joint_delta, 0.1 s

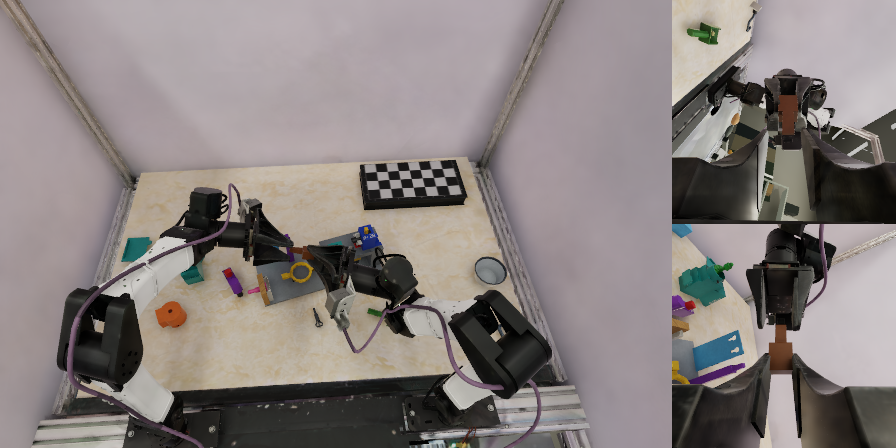R joints 32 86 27 70 -42 -62, 293 -15 245, 26 95 14, 32 -23 92, 22. L joints -16 97 69 -13 68 -70, 311 40 250, 1 -97 -25, 34 -23 91, 36. Camera -131 -43 983, 56 -3 -83, -6 -100 0

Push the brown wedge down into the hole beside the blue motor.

R499499498508497501478 L519496519443523549501
